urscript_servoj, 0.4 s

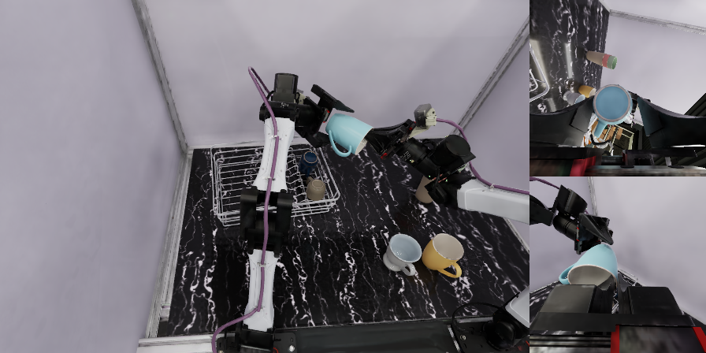R joints 26 99 64 50 -19 7, 448 -17 331, 67 69 26, 72 -69 -3, 6. L joints -11 123 130 -44 52 -66, 473 55 339, 33 -87 -37, 23 -31 92, 88. Camera -115 290 836, 64 -3 -77, -5 -100 0
servoj([0.4542, 1.7317, 1.1178, 0.8771, -0.3289, 0.1226]) # right
rq_move(236) # right
servoj([-0.1977, 2.1458, 2.2661, -0.7605, 0.9028, -1.1523]) # left
rq_move(0) # left

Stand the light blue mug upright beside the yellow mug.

servoj([0.4218, 1.6595, 1.0484, 0.8621, -0.3641, 0.1185]) # right
rq_move(255) # right
servoj([-0.1626, 2.2428, 2.4362, -0.8699, 0.9317, -1.1148]) # left
